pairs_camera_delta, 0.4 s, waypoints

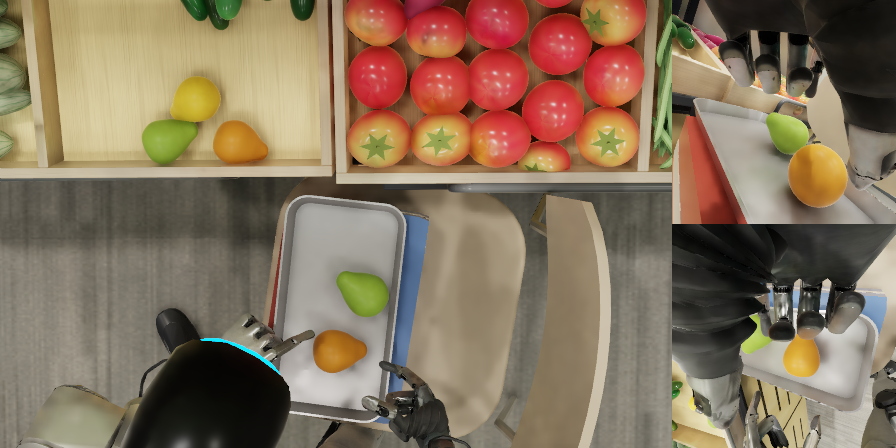R 48 210 1127, -91 -39 11, -27 39 -88, 69, tips -16 -66 142, -15 -156 136, 5 -90 98, 16 -92 90, 31 -98 80. L -63 177 1198, 73 5 68, 43 -80 -42, 73, tips -26 62 139, -24 155 132, -3 95 93, 11 99 86, 25 101 78. Camera 1457, -10 6 -99

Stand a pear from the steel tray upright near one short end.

R: position x=+0 y=-3 z=-3 rotation rx=+0.8 ry=-0.1 rz=-0.4 grip=-2 thumb thumb_x=+0 thumb_y=+0 thumb_z=+0 index index_x=+0 index_y=+0 index_z=+0 | L: position x=+5 y=+1 z=-6 rotation rx=+0.5 ry=+1.2 rz=+0.4
